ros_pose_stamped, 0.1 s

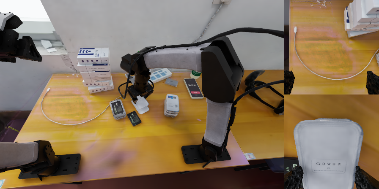R 266 -42 62, 0 1 -100, 46 -89 -1, 63. L 270 342 306, 46 -7 -88, -3 -100 6, 85. Camera -90 2 553, 62 -10 -78, -8 -99 6
right_pose: {position: {x: 0.2662, y: -0.0425, z: 0.0624}, orientation: {x: -0.971, y: -0.238, z: 0.000, w: 0.007}}
right_gripper: {position: 0.0628}
left_pose: {position: {x: 0.2695, y: 0.3419, z: 0.3061}, orientation: {x: 0.971, y: -0.006, z: 0.238, w: 0.032}}
left_gripper: {position: 0.0848}

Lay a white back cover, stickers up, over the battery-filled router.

right_pose: {position: {x: 0.2536, y: -0.0436, z: 0.0972}, orientation: {x: -0.969, y: -0.219, z: 0.012, w: 0.112}}
right_gripper: {position: 0.0605}
left_pose: {position: {x: 0.2569, y: 0.2991, z: 0.2909}, orientation: {x: 0.964, y: 0.004, z: 0.220, w: 0.148}}
left_gripper: {position: 0.0838}
